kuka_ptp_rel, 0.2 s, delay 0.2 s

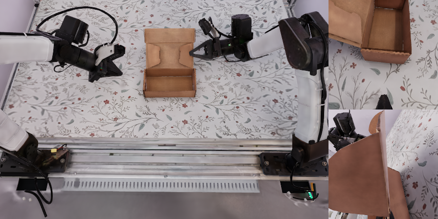R joints 19 133 71 32 -80 30, 377 -94 84, -17 98 -9, 50 0 -87, 6. L joints -22 96 50 -17 44 49, 281 157 92, 5 -77 -64, -100 -9 3, 0. Camera -179 13 750, 45 -1 -90, 1 -100 2

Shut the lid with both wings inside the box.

R: GRIP(3.3)
L: PTP_REL {A1 -0.10, A2 0.02, A3 0.48, A4 -0.77, A5 0.06, A6 0.32}
